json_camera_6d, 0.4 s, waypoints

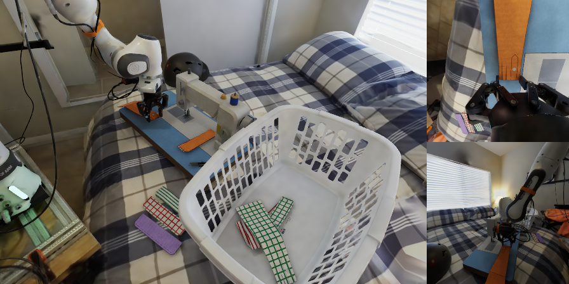R -263 -111 1003, -11 74 67, 70 -42 58, 57. Camera 732, 2 -71 -70
{"arm": {"position": [-0.263, -0.111, 1.003], "rotation": [-0.705, -0.528, 0.475, 0.702, -0.418, 0.577], "gripper": 0.057}}

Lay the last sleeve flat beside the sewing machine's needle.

{"arm": {"position": [-0.248, -0.091, 1.013], "rotation": [-0.717, -0.523, 0.461, 0.691, -0.439, 0.575], "gripper": 0.046}}
